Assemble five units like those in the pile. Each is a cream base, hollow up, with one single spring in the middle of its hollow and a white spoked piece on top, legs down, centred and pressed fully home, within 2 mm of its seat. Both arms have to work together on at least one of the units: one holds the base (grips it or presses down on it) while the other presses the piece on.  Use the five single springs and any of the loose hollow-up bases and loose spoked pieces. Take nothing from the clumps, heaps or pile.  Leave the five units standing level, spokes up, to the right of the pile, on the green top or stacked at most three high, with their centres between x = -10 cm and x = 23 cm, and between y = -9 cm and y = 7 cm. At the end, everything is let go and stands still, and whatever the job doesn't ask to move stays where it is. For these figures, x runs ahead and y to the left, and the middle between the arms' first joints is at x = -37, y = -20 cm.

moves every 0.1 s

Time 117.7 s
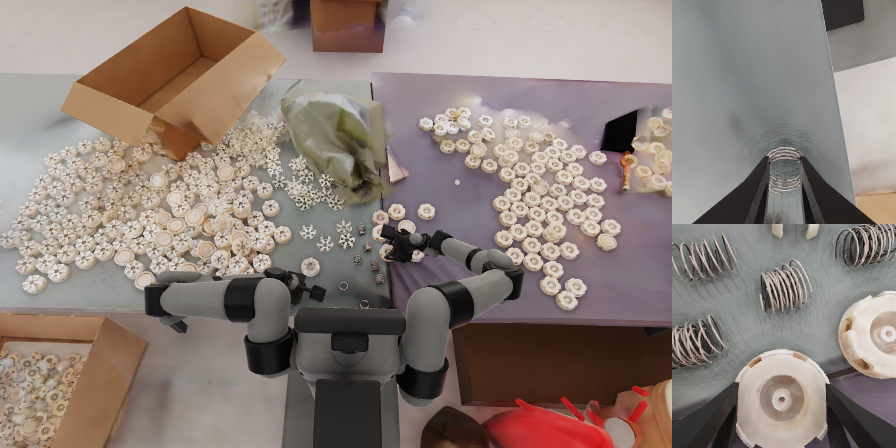C558 R544802408445582516528500596052e593702337 L466803365509600498471501404019e405699326

R496465498 L499482499
R495469498 L499485497
R484477498499501500490 L499490496
R474484495 L499493495
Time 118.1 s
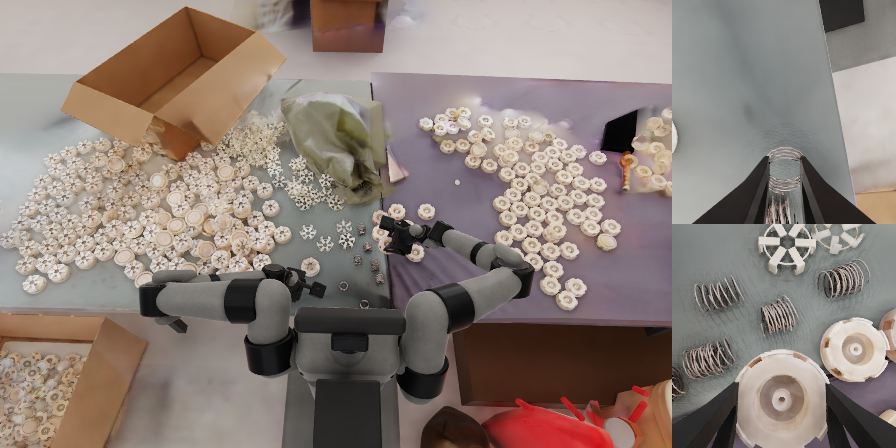C558 R541790409446582518530499596052e594695336 L466798365509600499470502405019e405695325

R465484493499500500504 L498493495e502489501
R474490494 L499495496e503490502
R474494496500500500490 L499497500
R470499495 L501499502
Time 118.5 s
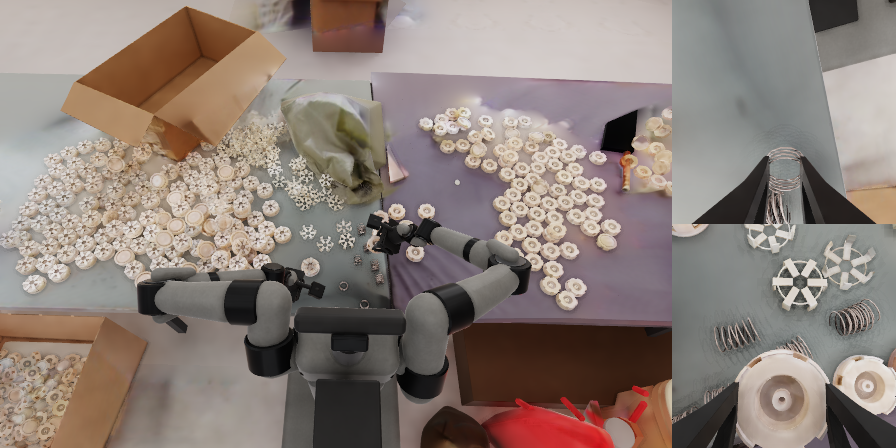C558 R531787408446582518531499595052e592694338 L465796364508600498471500404019e405693325

R460499492499500500504
R453498491
R458499492499500500490 L502500499
R461500493
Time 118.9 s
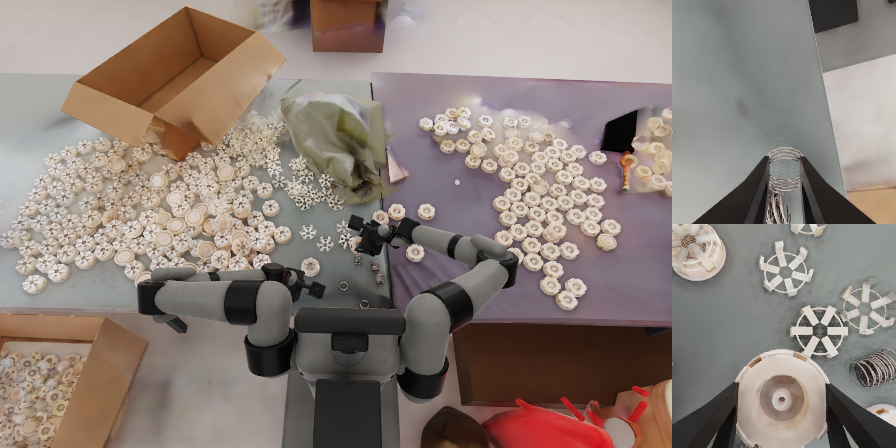C558 R515787407447583519532499595052e588697343 L465796364509600497471500404019e405692325

R473500494499500501504
R472500495
R469501496499501500490 Le503495503
R462500495 Le503494504
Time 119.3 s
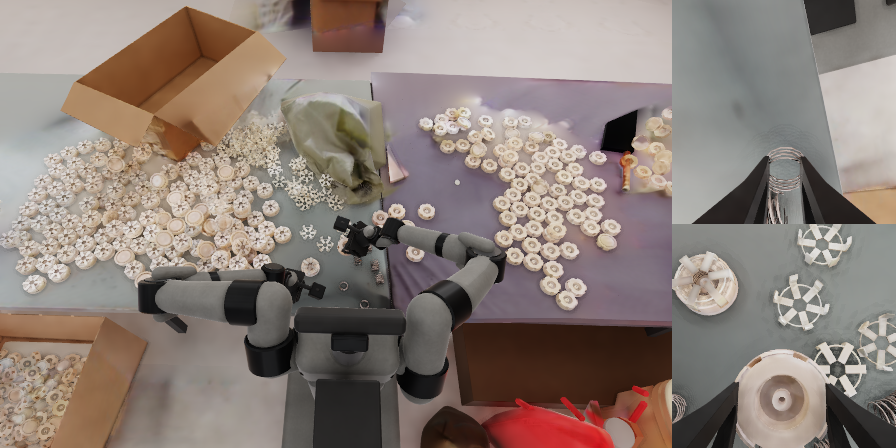C558 R504787406446582519532499595052e583700347 L465797363509600497471499404019e405692326

R459499494499500501504 L500498502
R463501496 L500498502
R463502495499502500490
R461501494
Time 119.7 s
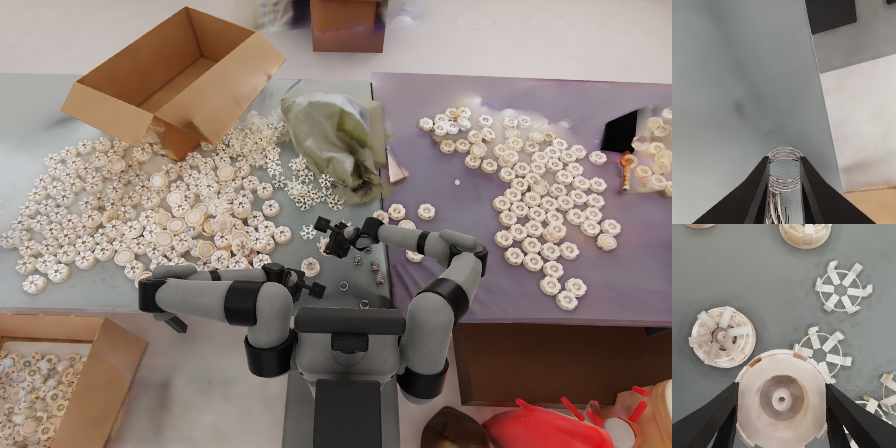C558 R489787405446582520533499594052e575705351 L465797364509600497471500404019e406691326

R460500494499501500504
R462500495
R461501495500500500490
R461502494 L500501498
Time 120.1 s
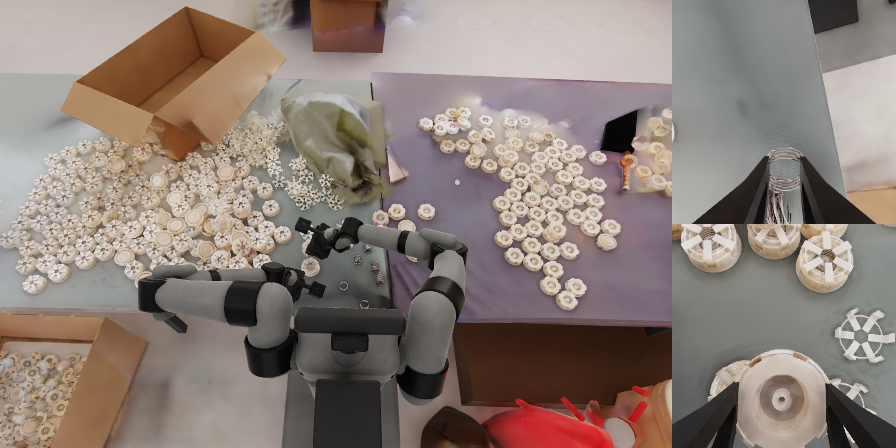C558 R474787404447582521534499594052e565710355 L465796364509600498471500404019e406691326

R461503493499501500504
R462507494
R463513495499501500490
R474513495
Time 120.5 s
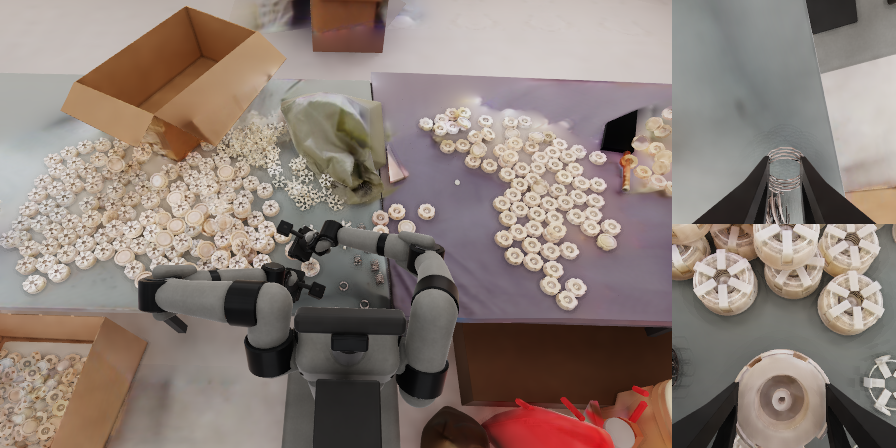C558 R460790403446582521536500593052e554715357 L465796364509600497471500404019e406691326

R485515495499500500504 Le503496504
R491520496 Le503496504
R498524498500501499490 L500499503
R499521496 L501499503
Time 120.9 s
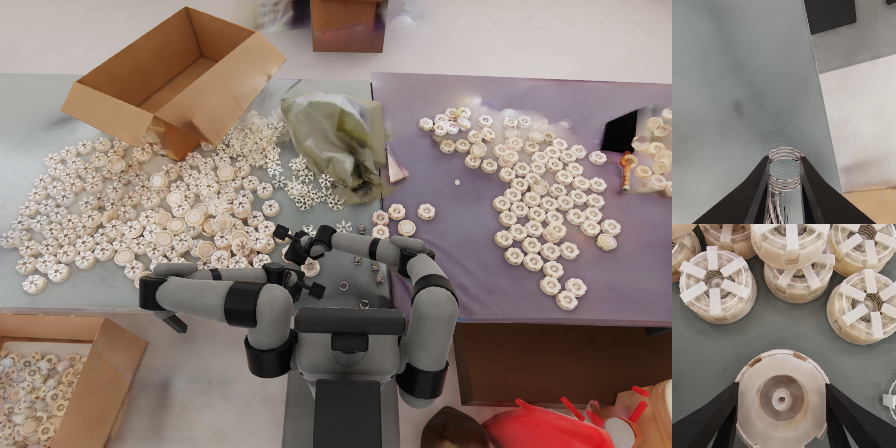C558 R457796404447582522537499593052e549719357 L465797363509600497471500404019e406690327

R497517494499499500504
R498517496
R500518496499499500490
R499517495
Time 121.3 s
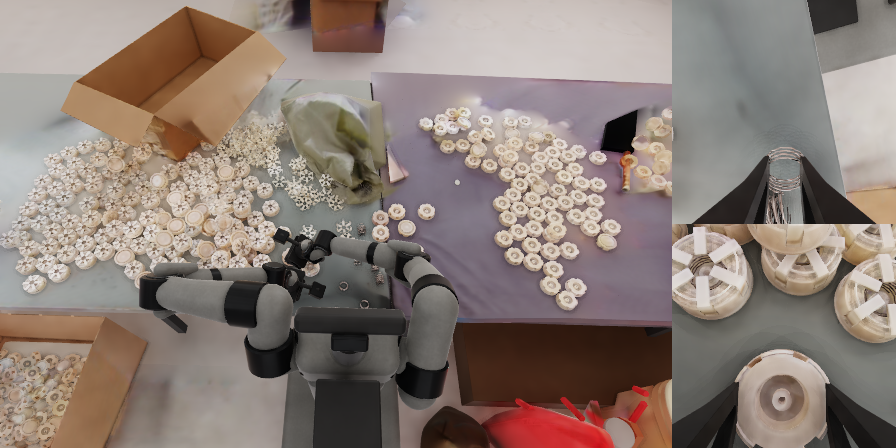C558 R457803404447582523538499593052e547722356 L466796364509600497471500404019e406690327

R499511495499499500504
R498506496
R498501497499498500518
R499500497499499500518
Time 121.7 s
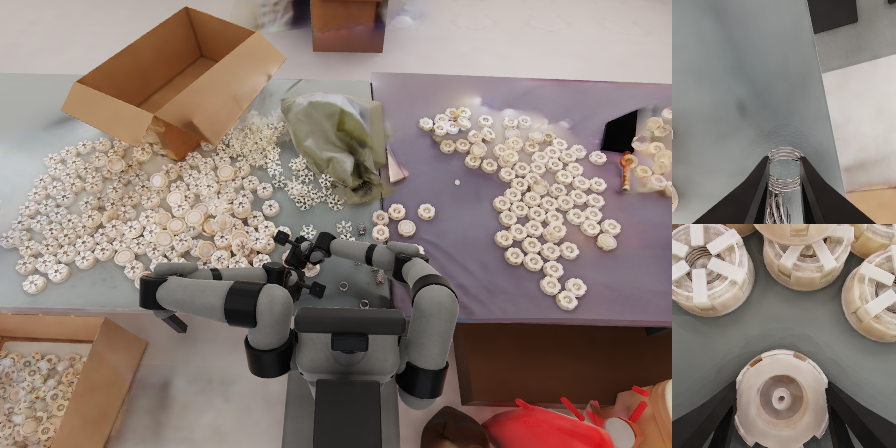C558 R457805404447582522538500593061e546723355 L466796364509600497471500404019e407690327

R500500497500499500514
R501500498
R501491498
R501482499
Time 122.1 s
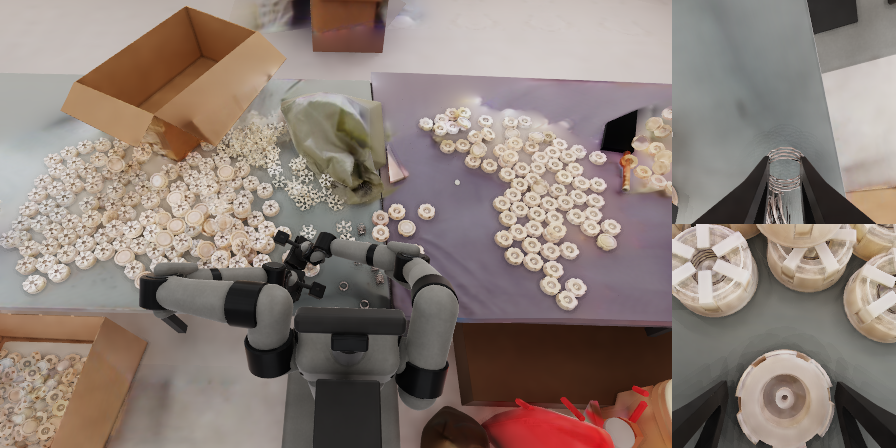C558 R457804403446582521537500593068e547723355 L466796364509600497471500404019e407690327

R510473499
R520470500
R523475502
R529482503500501498505
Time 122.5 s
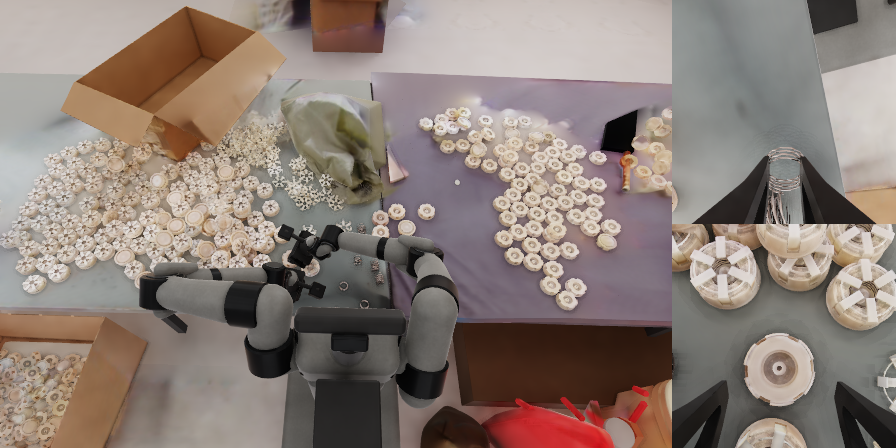C558 R462793402446581521536500593069e556717356 L466796364509600497471500404019e407690327

R532483499500500499505
R536482498
R540485500 L499497504500499500500
R539486499 L498493509
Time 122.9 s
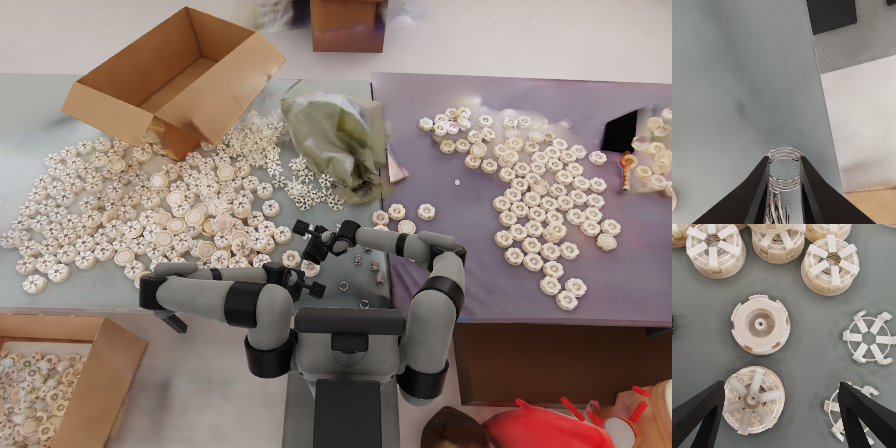C558 R476786403447582522537499593072e567710354 L466796364509600497471500404019e407690327

R537487497 L497491512500498501500e503492503
R523493496 L497492511e503493503
R523492497499500499505 L497492520501498501500
R527489494498499500505 L495493528500496500500
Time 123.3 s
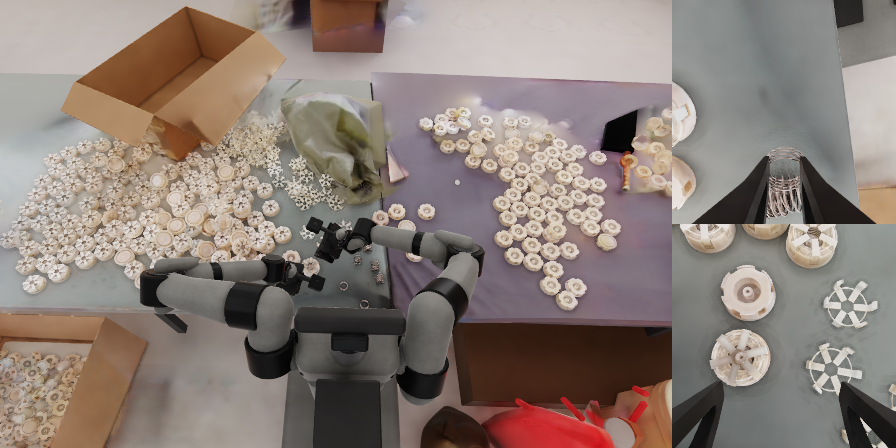C558 R486782402447582522537499593075e576705351 L465793370509600498474500403019e408688329

R527488496 L495492530500496500500
R525493499 L496494529500497500500
R518495496 L496496530499497500500
R514493493 L493494538500496500500
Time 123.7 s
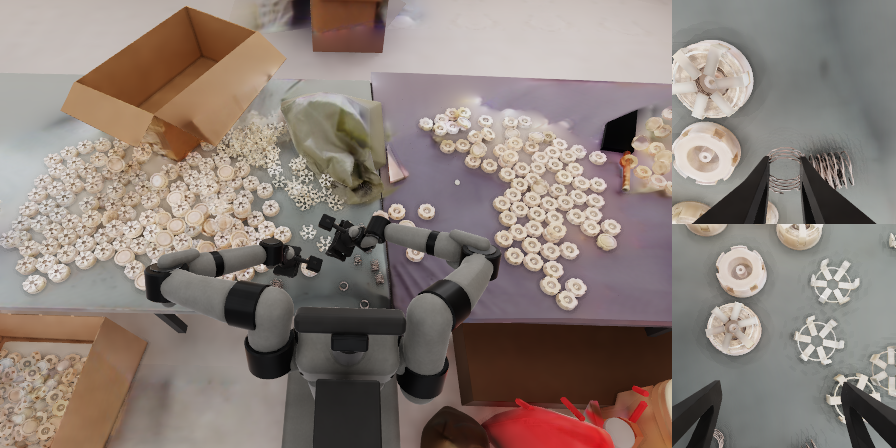C558 R495779402447582522537499593076e582700348 L462791384508600500479501402019e409689332

R513494495 L494497536499496500500
R513496496 L495501533499497500500
R509497495 L497502529499497499500
R504498495 L500501516
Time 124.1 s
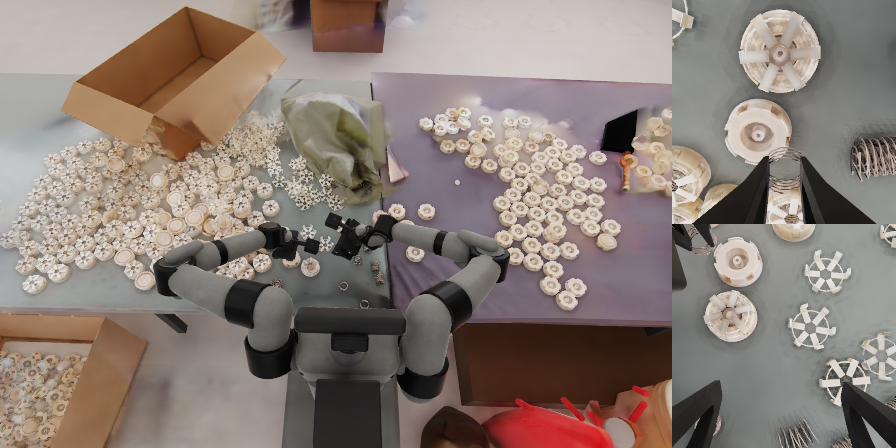C558 R500777402447582522538499593076e585697346 L460790397508600500484502401019e412692337

R504499495 L500505512499498499500
R504498494 L499509511499498500500
R505498495 L498509512499497500500
R504498496 L499507509
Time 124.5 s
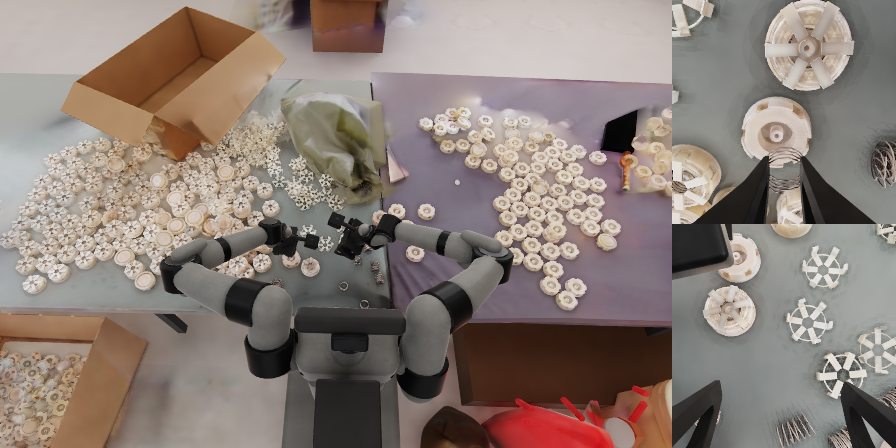C558 R502776402447582522538500593076e586696345 L460793402509600500487501401019e413694339

R502499495 L499505508
R501499494 L499503505
R502499494 L500503502
R502499495 L500504501
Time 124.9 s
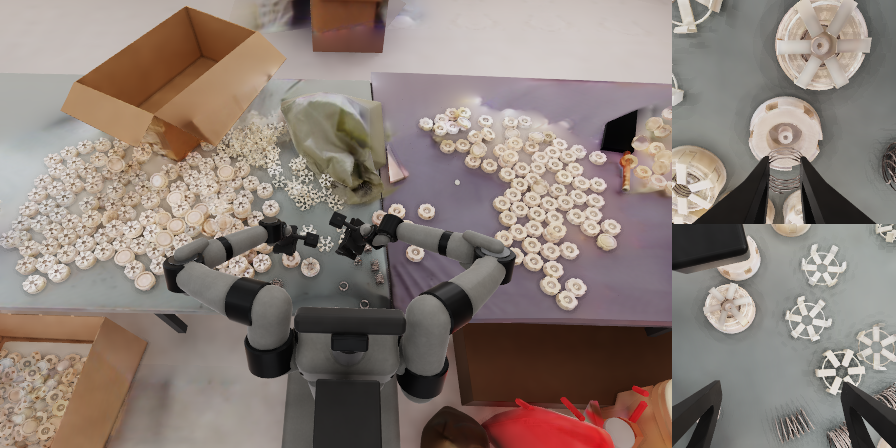C558 R503776402447582522538500593076e587695344 L459795403509600500487501401019e414696340

R503499495 L500506501
R503499495 L500506502
R503499495 L500506502
R502499495 L501504502
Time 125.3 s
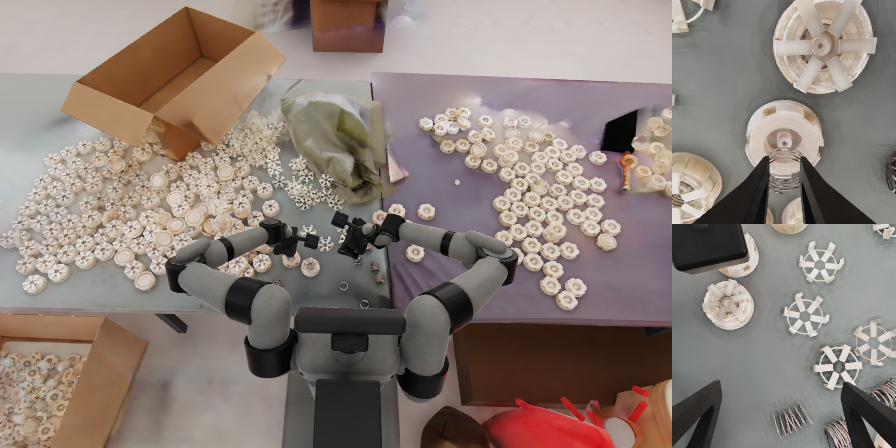C558 R504775402447582522538500593076e587694343 L459797403509600499487500401019e415697341

R500499495 L500502501
R499500495 L500500502
R499500495 L499499503
R499501495 L500499503
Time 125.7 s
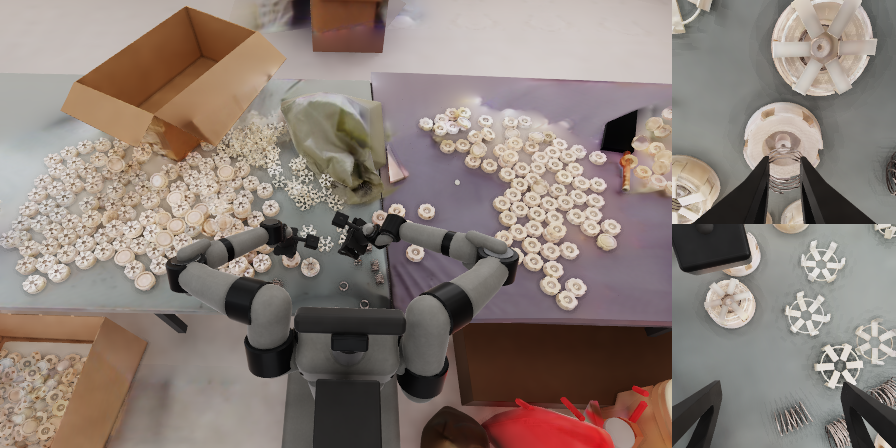C558 R505775402447582521537500593076e588694343 L459797403509600499487500401019e415698341

R499500497 L500499502
hold
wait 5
L498506499
L497511499
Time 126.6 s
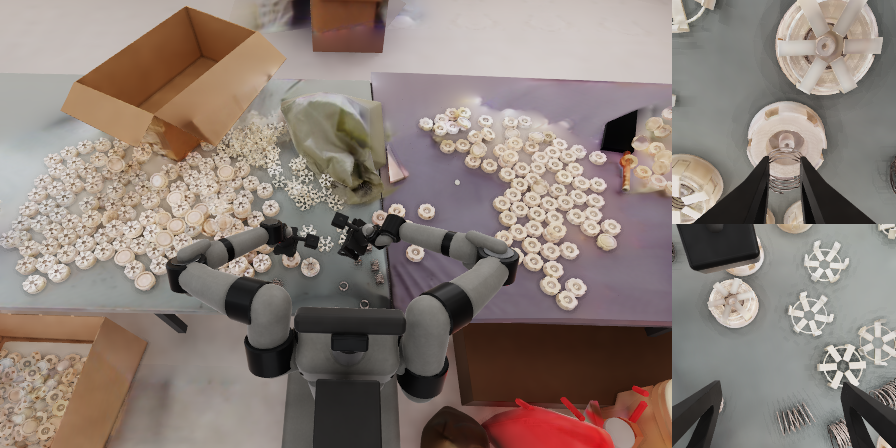C558 R504775401447582521537501593076e588694343 L459798403509600499487500401019e415699341

L498514498
L501512500500499500500
L503507501
L502503502
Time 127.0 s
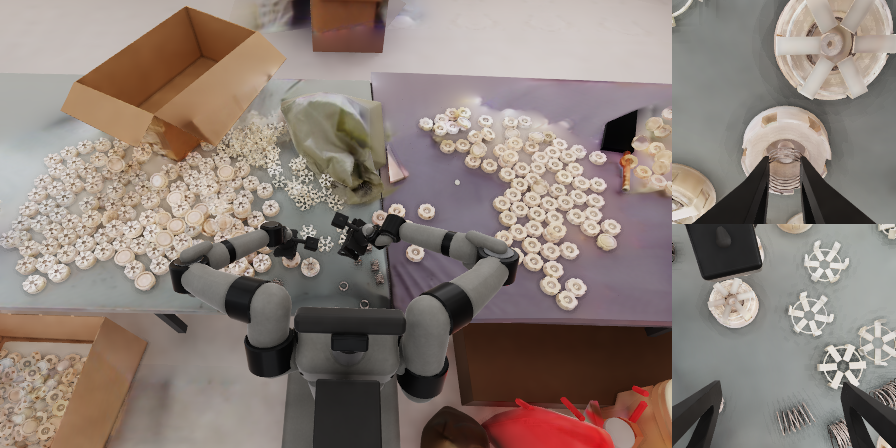C558 R504775401447582521537501593076e588694343 L459801403509600499488500401019e415701342

L500503499500500500514
L500502499500500500512
L500501499500500500509
L500499500
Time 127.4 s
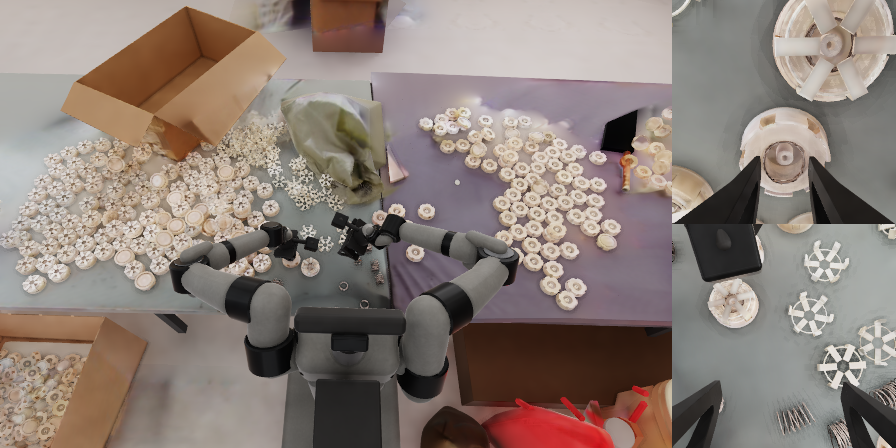C558 R504775401447582521537501593076e588694343 L459802403509600499488500401030e415701342

L500491502500497499506
L501483505500494499506
L507480515501488499514
L510479526502483498511
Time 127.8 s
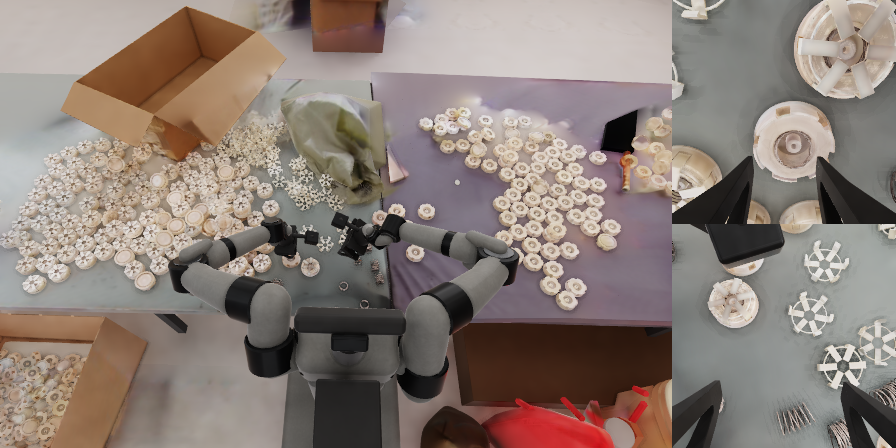C558 R504775401447582521537501593076e588694343 L460797406510600500501500400042e416700342

L517485528501482497517
L519491527501483497512
L518496526501482497517
L518499525500482497512
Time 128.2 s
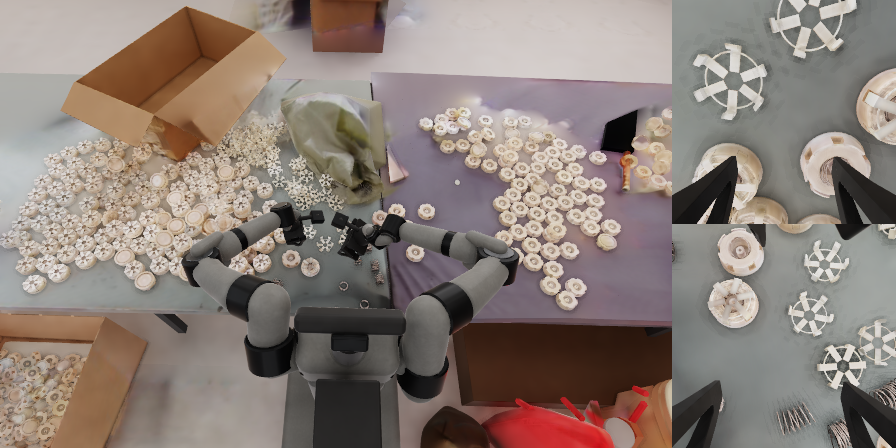C558 R504775401447582521537501593076e588694343 L465792418512599505527502404063e422704348

L518501526500483497513
L518501524500485497507
L515501515500490498500
L511506510499491498500
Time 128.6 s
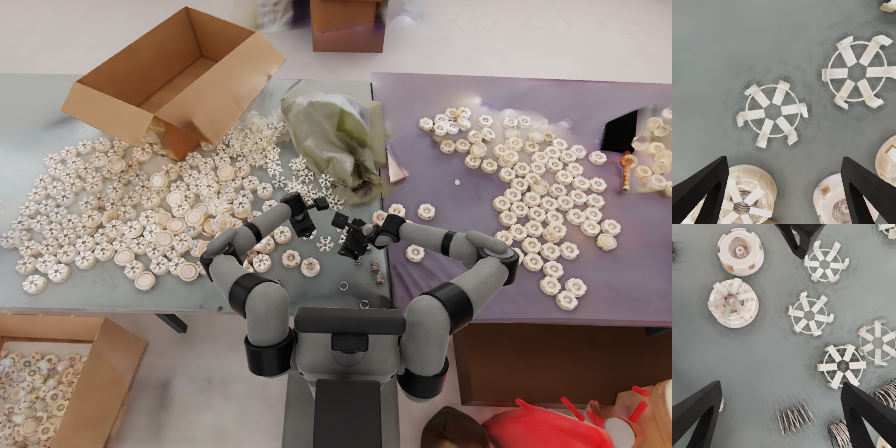C558 R504775401447582521537501593076e588694343 L471793427514599508544501410072e430710353

L508509510500491498500
L507510510500492499500
L508509507499494499500
L507505506500496499500
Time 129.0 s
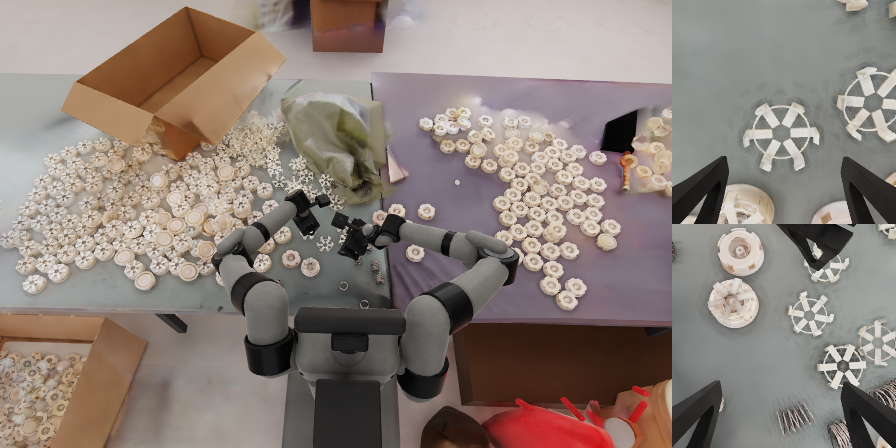C558 R504775401447582521537501593076e588694343 L473796430515598509553500415072e434714355

L503504504
L501505501
L500507500
L501506501
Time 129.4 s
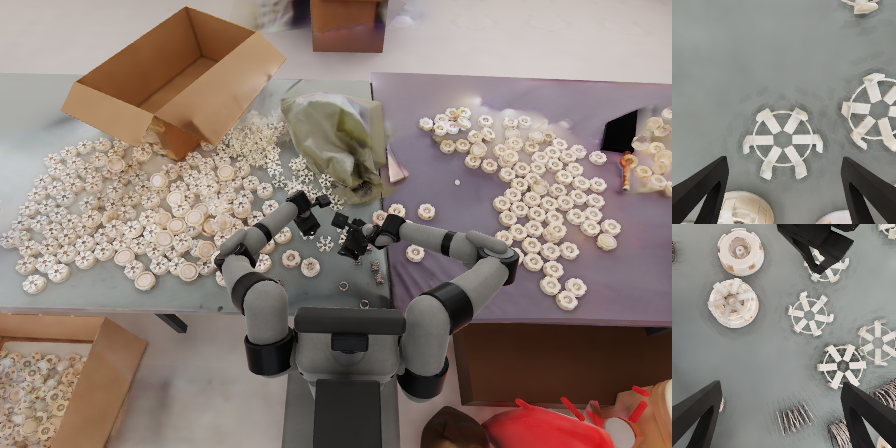C558 R504775401447582521537501593076e588694343 L473798430514599509554500416072e436715356

L502505502
L502504502
L501502501
hold
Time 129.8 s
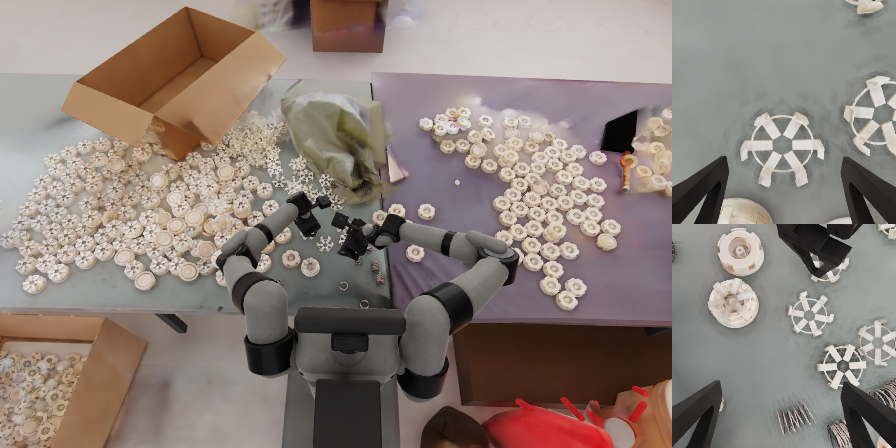C558 R504775401447582521537501593076e588694343 L473800431514599509554500416072e436716356

hold
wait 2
L500507501500498499500
L499514501
L499519499499498500500
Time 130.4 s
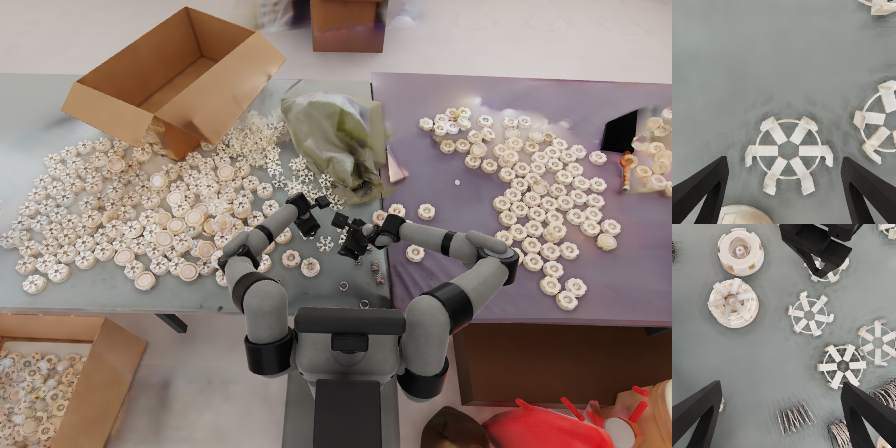C558 R504775401447582521537501593076e588694343 L472803431515598510556500417072e437718356

L501519497
L502511500
L502504500
R498499502497501504500 L501500501501500500482
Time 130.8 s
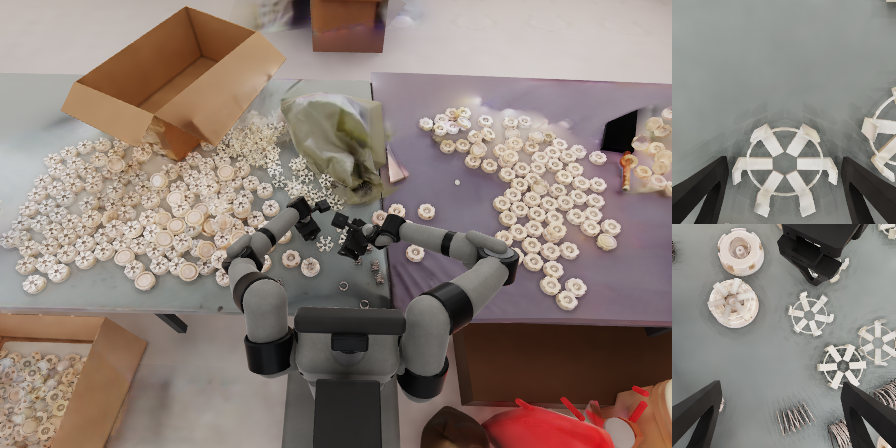C558 R504775401446582520536501593076e588694343 L473807431515598510557500418068e439720356

R497497504493502508500 L501498501500500500482
R497495508491504512500 L500498500500500500490
R499495510490505513500 L500497499500500500495
R499497507489505514500 L500498499500500500495
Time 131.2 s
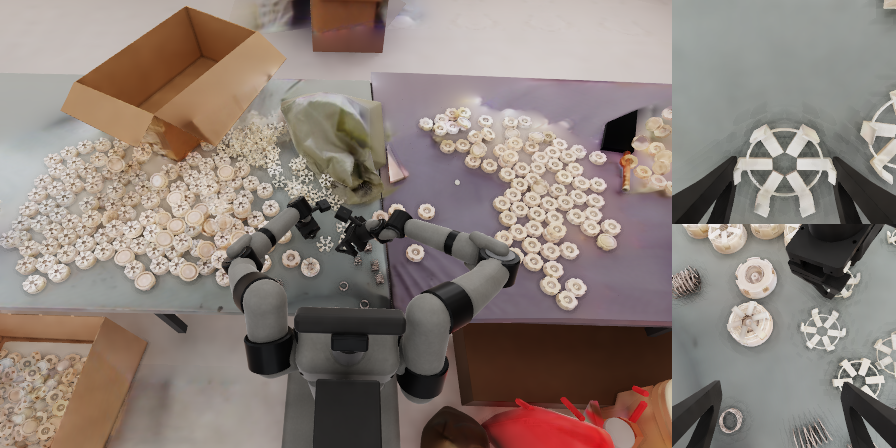C558 R502773402434574512538519591076e589696342 L473806431515598510556500417059e439720356

R498497507489505514500 L499499499499500500495
R497496508489506514500 L498494498499500500505
R496496507489505515500 L499488497
R496495507489505515500 L498481499500500499500
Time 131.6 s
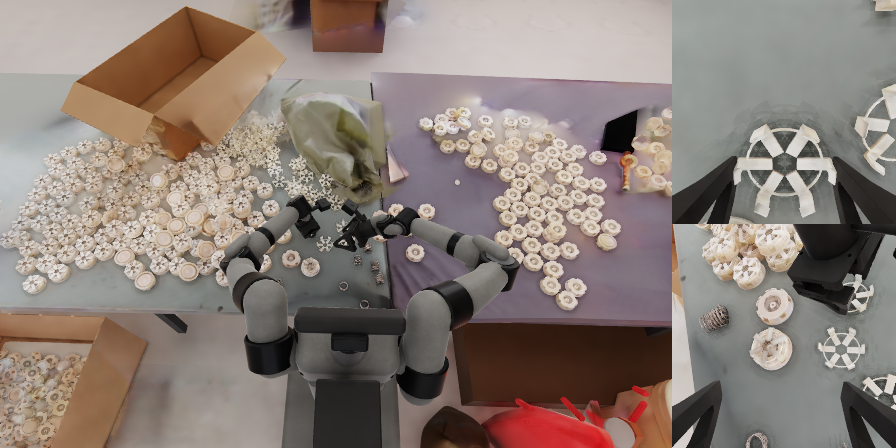C558 R500770404421561506537540584076e590700342 L473803431515598511557500418059e437719355

R496496507489505514500 L498478500501500498500
R496495507489505514500 L500481496503500493500
R495495507489505515500 L501484493506499487500
R495496507489505515500 L498485492508499485500
